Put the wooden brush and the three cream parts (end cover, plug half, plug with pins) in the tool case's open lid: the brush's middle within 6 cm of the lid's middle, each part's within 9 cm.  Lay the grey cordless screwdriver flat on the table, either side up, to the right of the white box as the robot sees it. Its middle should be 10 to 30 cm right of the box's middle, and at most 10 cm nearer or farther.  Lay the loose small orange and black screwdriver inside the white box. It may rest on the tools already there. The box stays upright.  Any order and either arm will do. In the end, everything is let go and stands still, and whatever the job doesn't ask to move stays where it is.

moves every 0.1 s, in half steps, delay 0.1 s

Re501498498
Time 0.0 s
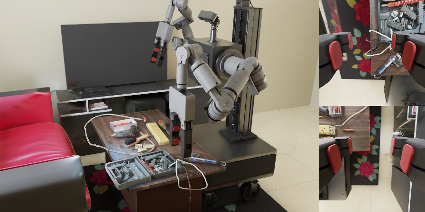C520 R491625829473596492466499594106e553553887 L522674592498600500470499595106e564612567

R498498499501506498500e500488494
R494496498501514498500e498476487 L504502499
R491494497501518496500e497466478
R486494497502524494500e494456470
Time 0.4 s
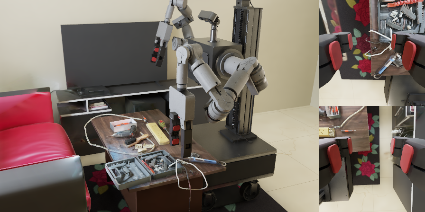C520 R491624829473596494473499596106e552550885 L522674592498600500470499595106e564611567

R482494496504530495500e490448462
R481494495506534496500e487442453
R475496493506538496500e482438445
R470498489508542496500e472434435
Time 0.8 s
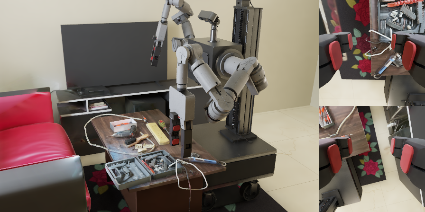C520 R487623829477597503497497600106e550539877 L522674592499600500470499595106e564611567

R467502486509542499500e467436426
R461506484511544500500e462438418
R459512479510544502500e453440406
R456518474511544504500e449448401
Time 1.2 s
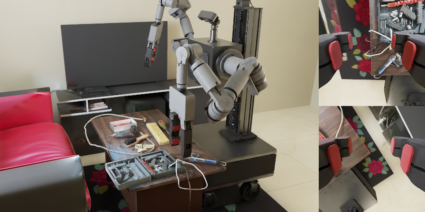C520 R479624826481597516530490595106e542526861 L522675592499600500470499595106e564611567

R453526470513544505500e441456392
R455534465514542507500e437466386
R457542459514538509500e438478384
R457552453513536511500e437490380
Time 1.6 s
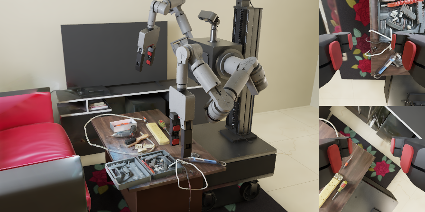C520 R469631818484593532562484577106e528518835 L522675592499600500470499595106e564611567

R463560450512534513500e439502380
R469570444510530512500e441514381
R475578440509526512500e445526382
R482586438508524513500e450536384
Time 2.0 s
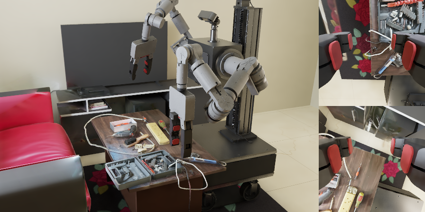C520 R462646806485589542580486558106e515520811 L522675592499600500470499595106e564611567

R493590436506522513500e456542391
R504594436504518512500e465548398
R512594436503516510500e473552405
R521594437501514509500e481554412
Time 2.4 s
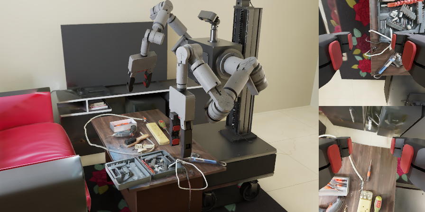C520 R461663795484587547589492546106e508528791 L522675592499600500470499595106e564611567

R532592441499512508500e487554423
R537586445498510506500e493550431
R537578450498508506500e496548441
R537566456497508503500e501542451
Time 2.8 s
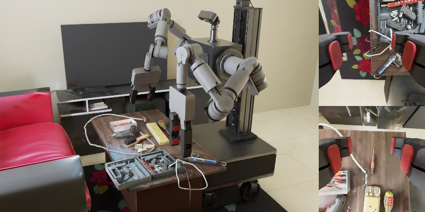C520 R467681783483586548593497537106e504539776 L522675592499600500470499595106e564611567

R535556462497506503500e503534461
R532546469e503530469
R523532478497502501500e504520478
R514518486e504510489
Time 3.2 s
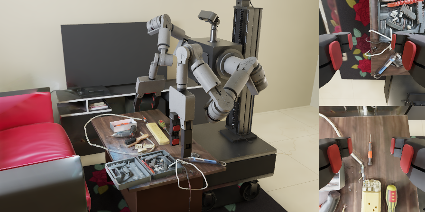C520 R474692776484586548595500532106e504546768 L522675592499600500470499595106e564611567

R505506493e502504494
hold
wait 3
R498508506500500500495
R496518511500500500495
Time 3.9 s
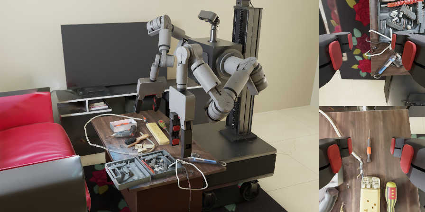C520 R476694775484587547595500532100e504547767 L522675592499600500470499595106e564611567

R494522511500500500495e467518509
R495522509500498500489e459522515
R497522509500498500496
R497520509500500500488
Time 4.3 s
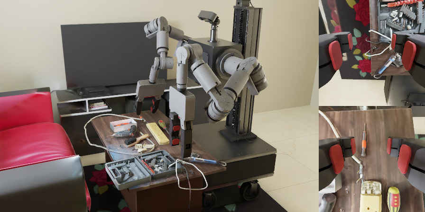C520 R474699777483587547595501532085e499550769 L522675592499600500470499595106e564611567

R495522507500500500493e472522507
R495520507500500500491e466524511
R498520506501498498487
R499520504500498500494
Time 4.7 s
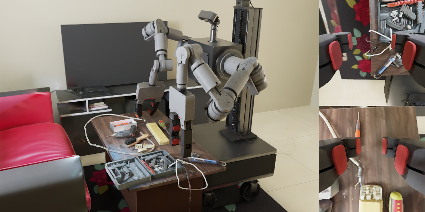C520 R474703779484587547595500533043e494554770 L522675592499600500470499595106e564611567

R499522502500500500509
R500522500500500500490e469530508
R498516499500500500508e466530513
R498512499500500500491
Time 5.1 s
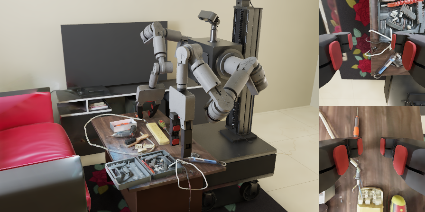C520 R474708779484587547594500533040e491558770 L522675592499600500470499595106e564611567

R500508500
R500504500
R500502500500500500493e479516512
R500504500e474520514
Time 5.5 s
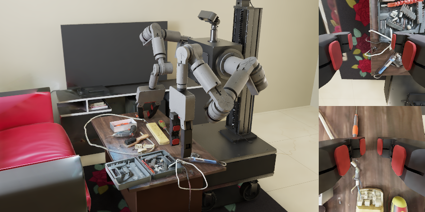C520 R474709779483587547594500533036e489560771 L522675592499600500470499595106e564611567

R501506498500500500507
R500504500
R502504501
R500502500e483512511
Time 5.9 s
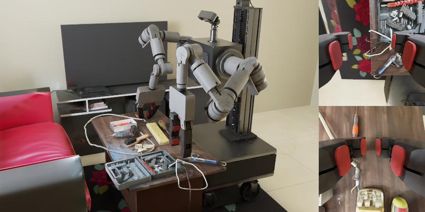C520 R474709779483586547594500533035e485563772 L522675592499600500470499595106e564611567

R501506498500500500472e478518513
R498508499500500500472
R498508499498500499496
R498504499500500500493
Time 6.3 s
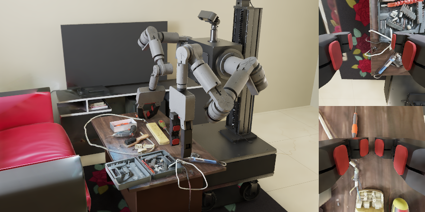C520 R474710779483587547594500533005e483566773 L522675592499600500470499595106e564611567

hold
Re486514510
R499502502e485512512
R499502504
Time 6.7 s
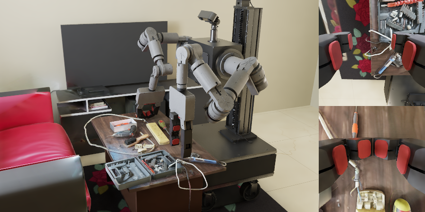C520 R474711779484587547595500533002e482567774 L522675592499600500470499595106e564612567

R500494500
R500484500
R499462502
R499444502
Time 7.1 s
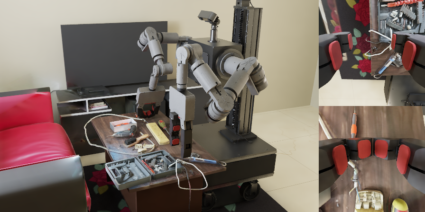C520 R474708780484587547595500533002e482565776 L522675592499600500470499595106e564612567

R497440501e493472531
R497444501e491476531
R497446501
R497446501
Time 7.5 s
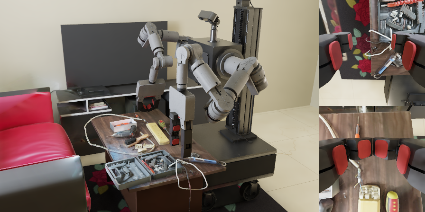C520 R474696780484587547595500533002e482559780 L522675592499600500470499595106e564612567

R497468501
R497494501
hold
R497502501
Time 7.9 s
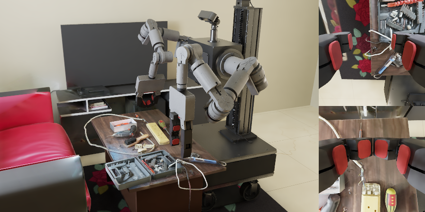C520 R473691780483587547595500533002e483555782 L522675592499600500470499595106e564612567

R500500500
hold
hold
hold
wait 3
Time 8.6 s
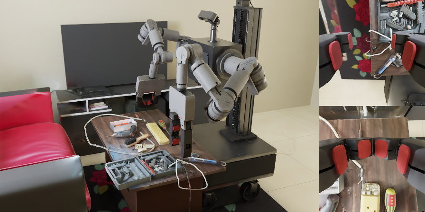C520 R474691780483587547595500533002e483555782 L522675592499600500470499595106e564612567

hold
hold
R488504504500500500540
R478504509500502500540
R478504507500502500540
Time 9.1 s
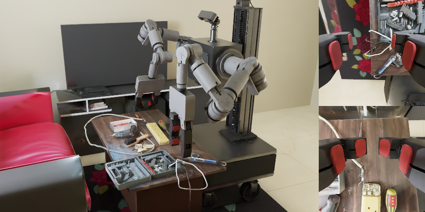C520 R472692781484587547595500532026e482556783 L522675592499600500470499595106e564612567

R480504508500502500540
R481504506500502500540
R481504506500502500533
R483502507500500500518
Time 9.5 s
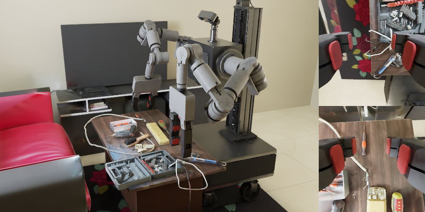C520 R467693782484587547595500531100e480557785 L522675592499600500470499595106e564612567

R485502505500500500505
R486502503
R488502504
R492502504
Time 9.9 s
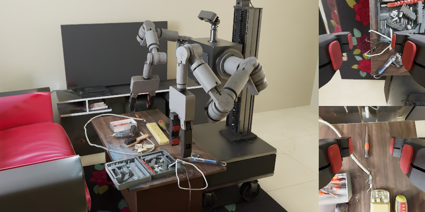C520 R465693783484587547595501531106e479557786 L522675592499600500470499595106e564612567

R492502504500502500500
R490502503
R490502503
R493502502
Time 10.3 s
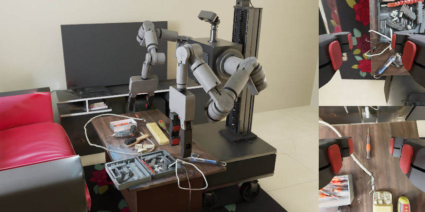C520 R463693784485587548595500530106e478558787 L522675592499600500470499595106e564612567

R493502502
R493500502
R495500502
R495502502
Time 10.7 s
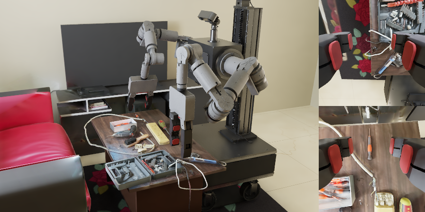C520 R462693784485587548596501530106e478558787 L522675592499600500470499595106e564612567

R495502502
R495500502500502500500
R495500502
R496502501
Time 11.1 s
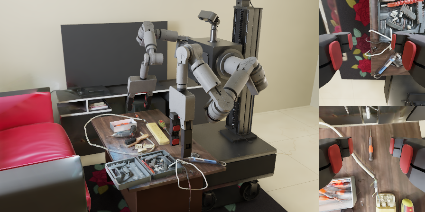C520 R460694784485587548596501529106e478559787 L522675592499600500470499595106e564612567

R497502501
R497500501
R496500501
R495502502
